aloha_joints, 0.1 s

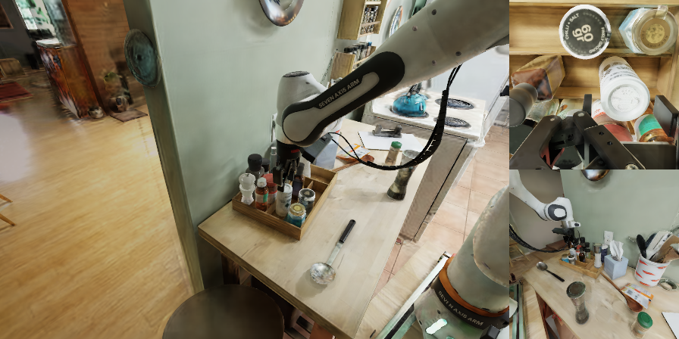R joints 7 -2 6 -134 0 134 -9, 490 106 133, 0 -1 -100, -35 94 -1, 63. Camera 37 566 629, 66 -49 -57, -59 -81 0
[0.117, -0.030, 0.098, -2.346, 0.007, 2.343, -0.165, 0.72]

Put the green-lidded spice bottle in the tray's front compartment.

[0.099, -0.158, 0.075, -2.274, 0.027, 2.152, -0.216, 0.72]
